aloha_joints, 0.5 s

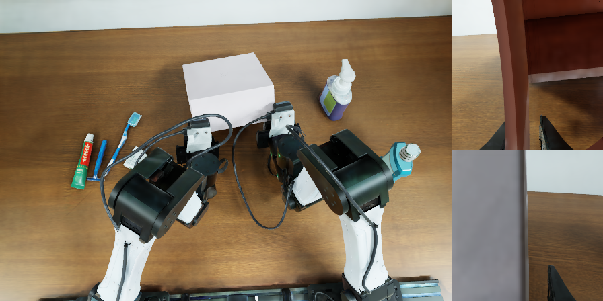R joints 23 128 37 81 15 2, 453 -104 55, 98 14 -16, 14 -99 2, 18. L joints -36 129 39 78 -42 -2, 422 89 49, 98 13 -17, 12 -99 -8, 17. Camera 22 29 899, 36 -2 -93, -5 -100 0
[-0.627, 2.259, 0.676, 1.360, -0.729, -0.037, 0.17, 0.403, 2.234, 0.640, 1.412, 0.264, 0.028, 0.18]

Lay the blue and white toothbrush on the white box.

[-0.738, 1.837, 0.617, 0.559, -0.724, -0.479, 0.17, 0.455, 1.790, 0.493, 0.792, 0.275, 0.171, 0.17]
